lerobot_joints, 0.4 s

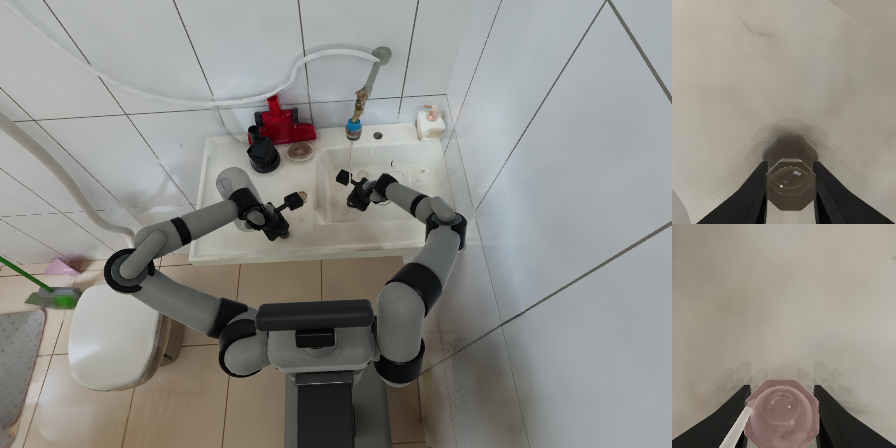R joints -62 29 -78 -67 50 25 -26, 535 -95 -78, 25 43 -87, 86 -51 0, 33. L joints 46 135 79 -133 111 56 -8, 373 128 34, 15 -25 -96, -84 -54 1, 23. Camera -142 -41 1028, 47 1 -88, -3 -100 -2
{"right_j1.pos": -62.1, "right_j2.pos": 29.2, "right_j3.pos": -78.0, "right_j4.pos": -67.1, "right_j5.pos": 50.0, "right_j6.pos": 25.4, "right_j7.pos": -26.1, "right_grip.pos": 37, "left_j1.pos": 45.5, "left_j2.pos": 134.8, "left_j3.pos": 79.4, "left_j4.pos": -132.7, "left_j5.pos": 110.8, "left_j6.pos": 55.9, "left_j7.pos": -7.7, "left_grip.pos": 26}

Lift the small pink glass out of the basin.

{"right_j1.pos": -62.1, "right_j2.pos": 29.2, "right_j3.pos": -77.9, "right_j4.pos": -67.1, "right_j5.pos": 50.0, "right_j6.pos": 25.4, "right_j7.pos": -26.2, "right_grip.pos": 0, "left_j1.pos": 44.6, "left_j2.pos": 135.0, "left_j3.pos": 78.2, "left_j4.pos": -133.1, "left_j5.pos": 110.8, "left_j6.pos": 55.4, "left_j7.pos": -7.7, "left_grip.pos": 42}
